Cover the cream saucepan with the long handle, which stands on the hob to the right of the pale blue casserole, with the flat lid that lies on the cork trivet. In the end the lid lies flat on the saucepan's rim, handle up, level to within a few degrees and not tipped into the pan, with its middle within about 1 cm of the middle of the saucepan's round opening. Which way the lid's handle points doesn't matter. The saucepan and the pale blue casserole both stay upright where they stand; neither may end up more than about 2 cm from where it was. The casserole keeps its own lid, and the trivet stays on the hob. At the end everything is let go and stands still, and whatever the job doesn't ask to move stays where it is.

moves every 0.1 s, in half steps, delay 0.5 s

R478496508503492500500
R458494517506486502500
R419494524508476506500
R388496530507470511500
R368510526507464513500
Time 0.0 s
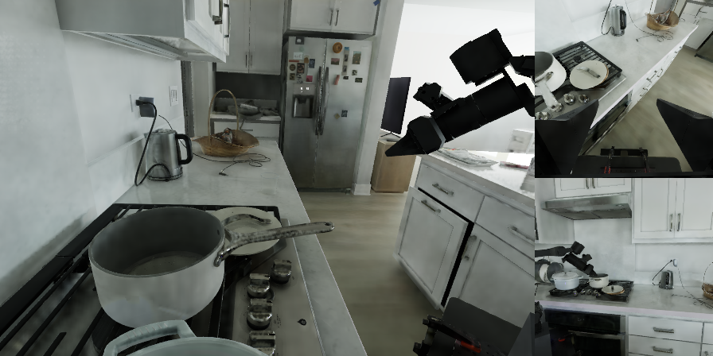C520 R567532386441564550566502575086

R361522519507462513500
R361538506507462513500
R364550496506464512500
R375560486503468513500
R384564481503470513500
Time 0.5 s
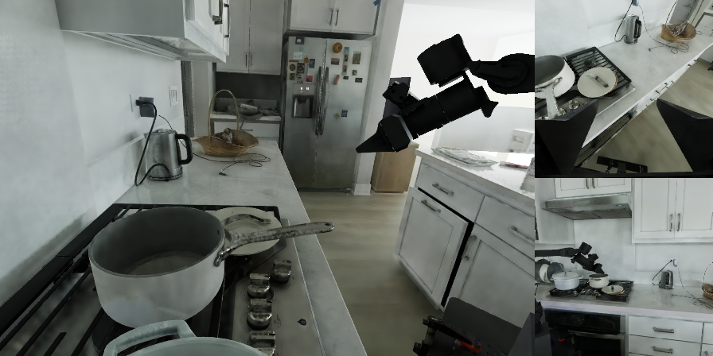C520 R546532393429558540550501587086

R406558480504474511495
R421552480501478508495
R446536484501486506500
R463526488502490504500
R484512495
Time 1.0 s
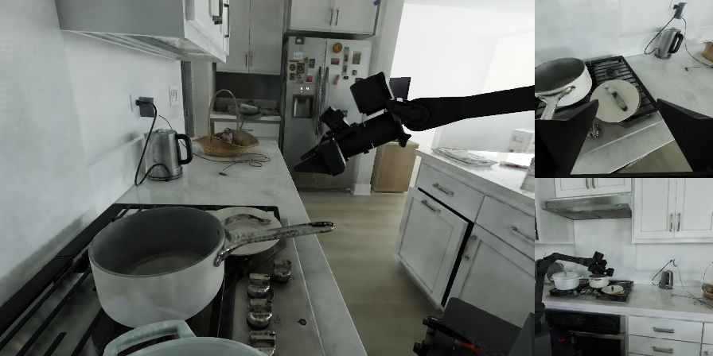C520 R516545392415549520524502597086

R494502498
hold
hold
hold
hold
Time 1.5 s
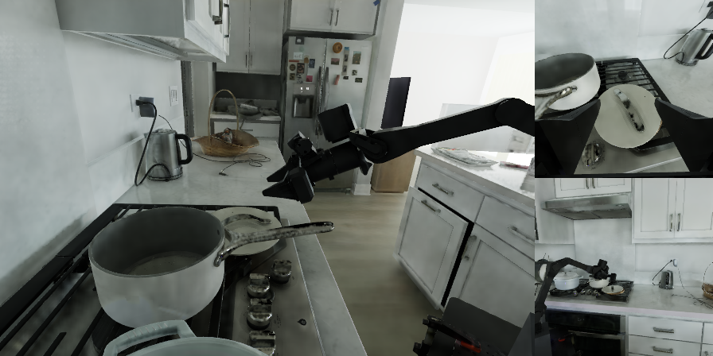C520 R501556388411544508510502599081

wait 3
R485512503500500503500
R471528504499500504500
R451546506499498507500
R441558509499498507500
R445558507501498508500
R452554505501498506500
R463548504
R473544504500500503500
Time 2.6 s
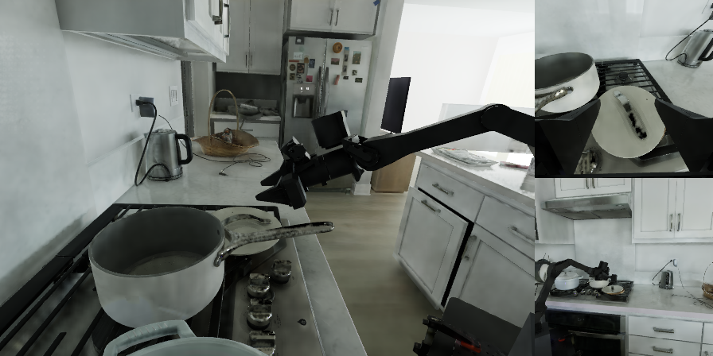C520 R495561389409542507509502600081

R483532502
R489528501
R496512499500500500460
R498504499500500500460
R500502500500500500460
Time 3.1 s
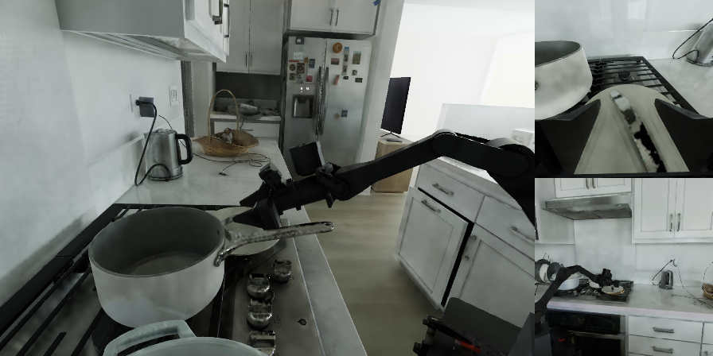C520 R485575390408538506507502600081

R500500500500500500460
R500502500500500500475
R500502500500500500481
R500500500500500500482
R500502500500500500482
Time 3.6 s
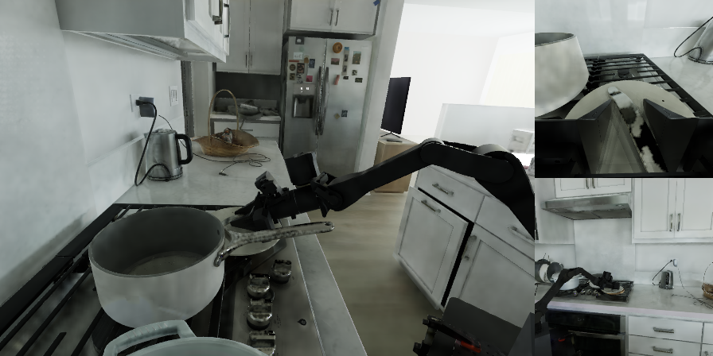C520 R483578390407537506508502600035

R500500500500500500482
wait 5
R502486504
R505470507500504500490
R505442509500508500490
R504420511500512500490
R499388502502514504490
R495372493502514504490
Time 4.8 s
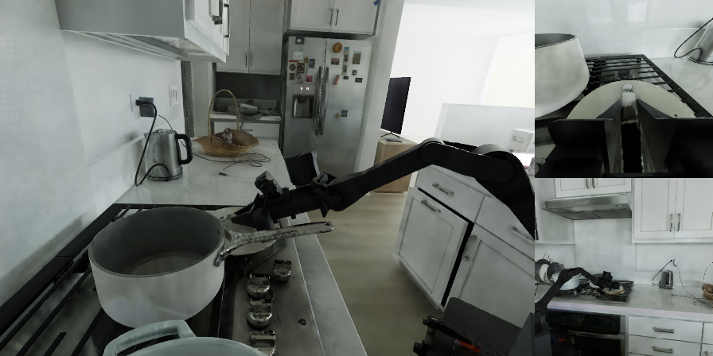C520 R483578390407537506507502600018

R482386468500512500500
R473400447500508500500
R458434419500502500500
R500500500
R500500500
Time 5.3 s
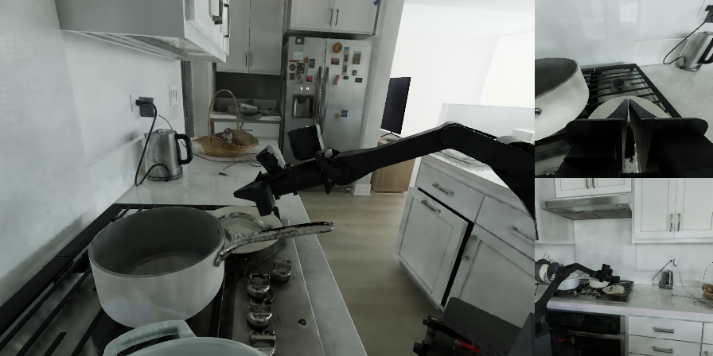C520 R484560392408537514516502599001

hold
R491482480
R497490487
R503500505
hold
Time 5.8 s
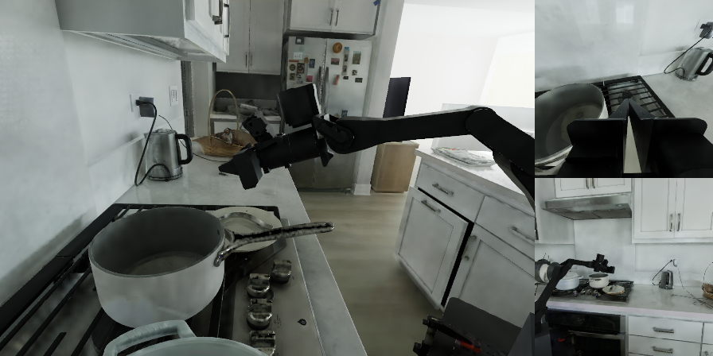C520 R479546384409538518520502598000

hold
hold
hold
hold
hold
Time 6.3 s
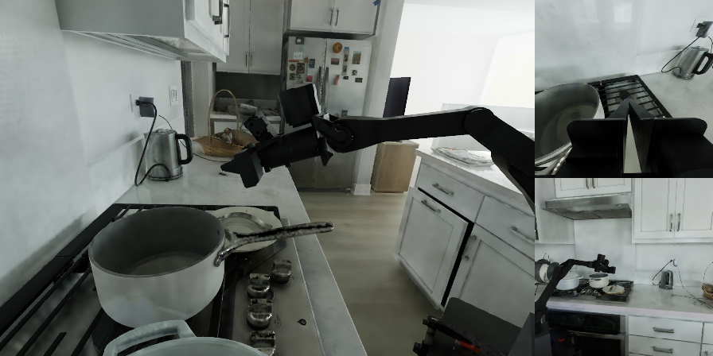C520 R478544383409538519521501598000

hold
R519506505500502497540
R539512509501502496540
R571526514499502492540
R592538520498504490540
R590540519498504490522
R578540515499504492511
R554530510498502493500
R536522506
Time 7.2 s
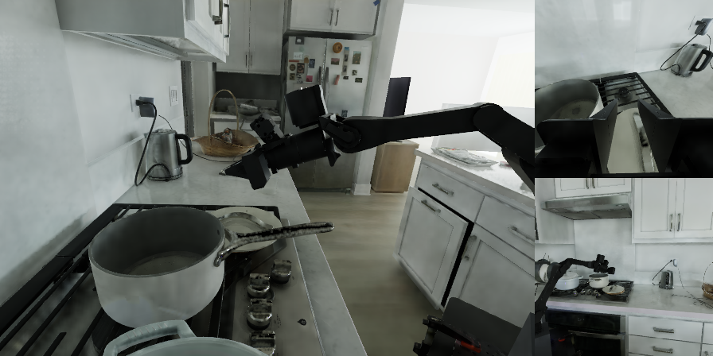C520 R486546384411540519522501598048

R517510501
R507504501
hold
hold
hold
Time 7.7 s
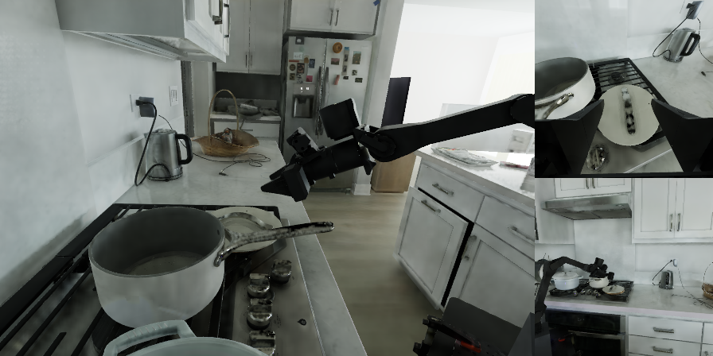C520 R503554388414546521524502597070

hold
R483510505502498501500
R470518509502496504500
R452532515501492508494
R442544517501490511494
R439550515502490510500
R443552516502492510500
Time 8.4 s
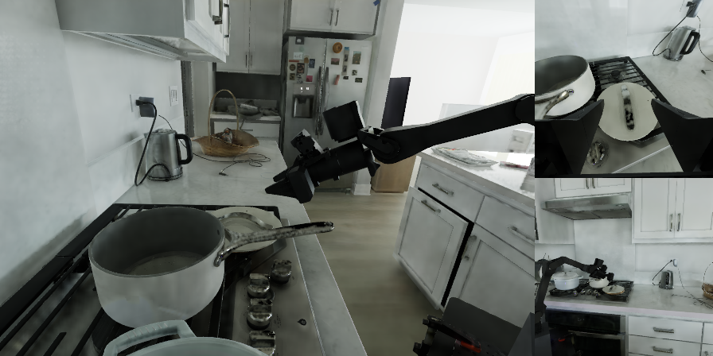C520 R503555388413546521524501597070

R451552512502494507494
R460550508501494506494
R473546504499496502494
R483540502
R492528501500500500494
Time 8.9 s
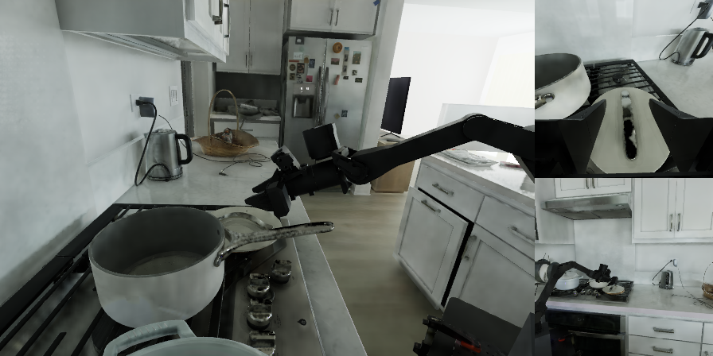C520 R491564391409539515517502598064

R494526501
R497512500500500500460
R499506502500500500460
R500502500500500500463
R502500501500500500481
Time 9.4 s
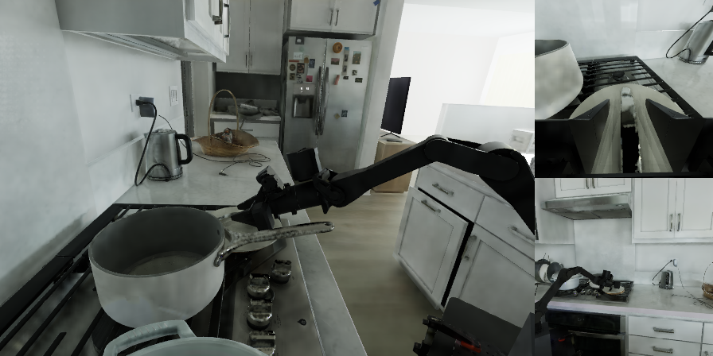C520 R484576393408537512514502599053

R501500498500500500482
R500500500500500500482
hold
hold
hold
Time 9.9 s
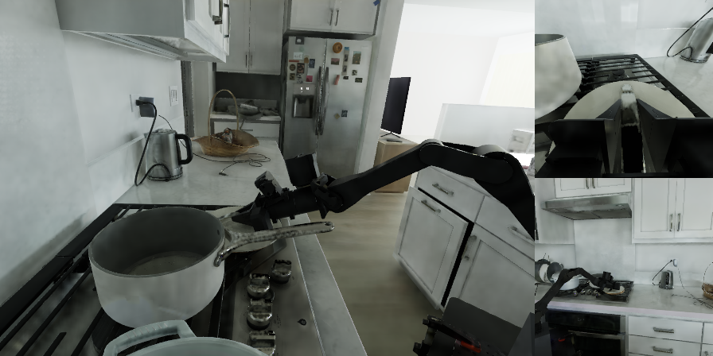C520 R483578393408536512514502599018

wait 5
R502486501500502500490
R500470503
R502444504500508500490
R501418506502510501490
R497388497502512504490
R492374491502514504490
R479382462502508501490
R470390439
R457428416500498503490
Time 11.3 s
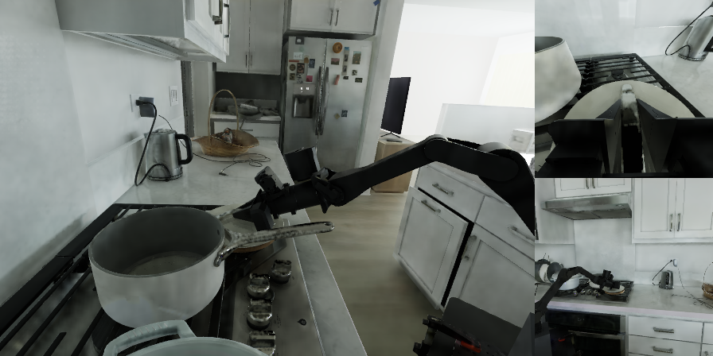C520 R484574394409539515517502598018

R448456396500494503490
R443484392500490503490
R443494389500488503490
R446500395501488506490
R447502397502490507490
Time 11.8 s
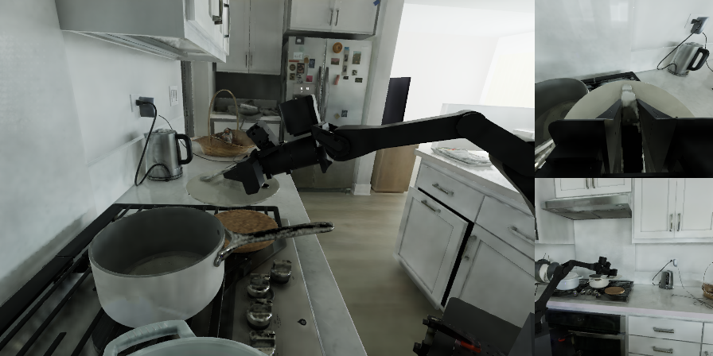C520 R479548386410538521523501597018

R454502411501492506490
R462498426499492504490
R475494449500494503490
R481494464
R490494481
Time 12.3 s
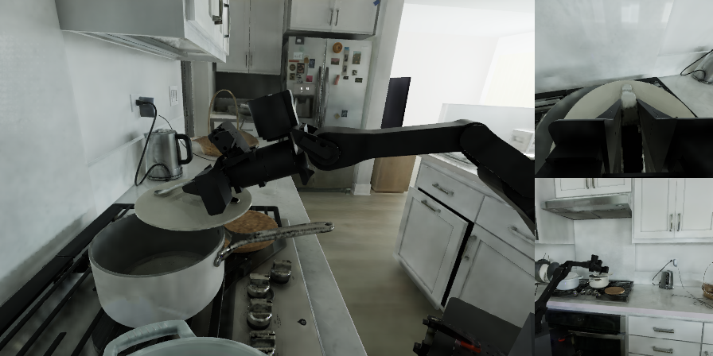C520 R464547359408537513514501599018

R495490493
R500490503
R502488501
R500486500
R500488500
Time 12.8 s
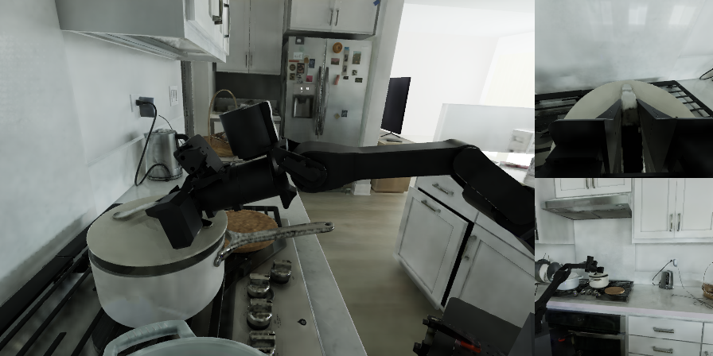C520 R457550343407536509509500600018

R500492500
R500494500
hold
hold
hold
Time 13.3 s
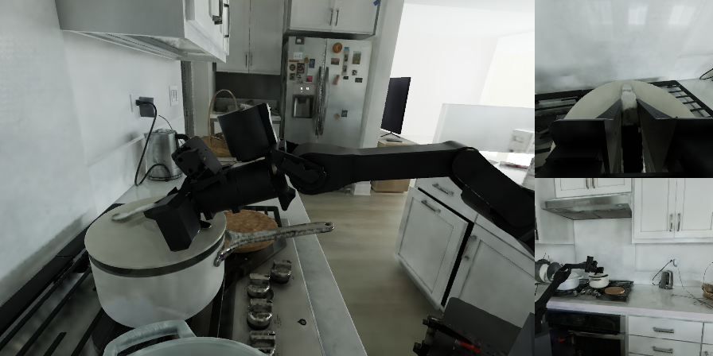C520 R457550344407536509510500600018

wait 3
R496508505
R492518509
R492522506
R494526508
R496522502
R498518499
R500514500
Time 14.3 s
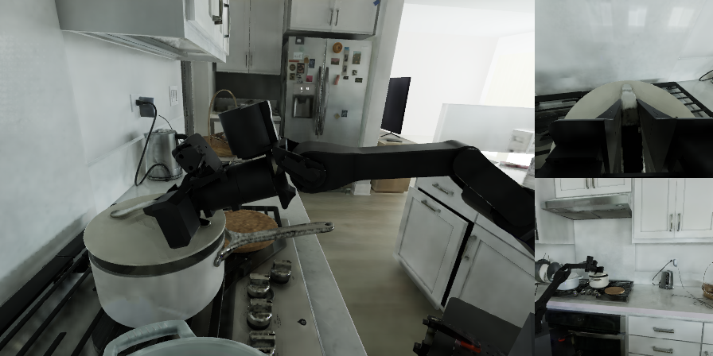C520 R456549344407535509510500600018

R500514500
R500510500
R500510500
R500508500
R500508500
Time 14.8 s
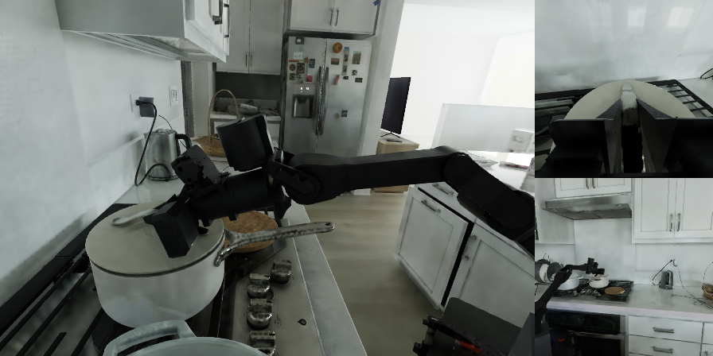C520 R455553345406534509510500599018

R500508500
R500508500
R500508500
R500508500
hold
R500502500500500497524
R500502500500500497524
R500502500500500500523
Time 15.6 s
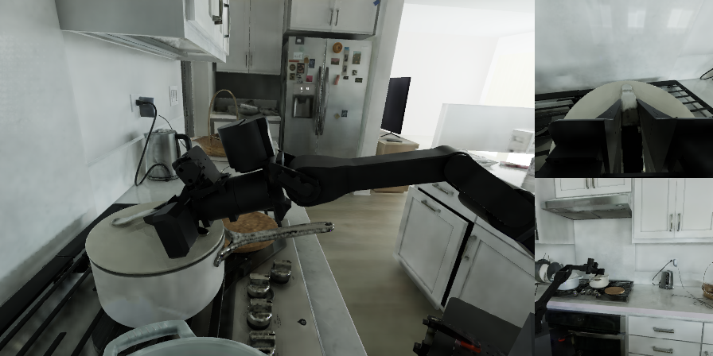C520 R455553345406534509510500600018

hold
hold
hold
hold
hold
R513484500
